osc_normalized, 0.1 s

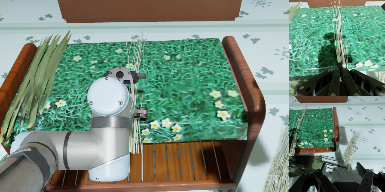R 378 -293 244, 48 1 -88, 0 -100 -1, 87. L 533 119 46, 57 1 -82, 1 -100 -1, 2. Camera -15 8 662, 71 7 -70, 6 -100 -5

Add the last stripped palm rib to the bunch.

[0.000, 0.000, 0.000, 0.000, 0.000, 0.000, -1.00, 0.000, 0.000, 0.000, 0.003, 0.001, 0.000, 1.00]
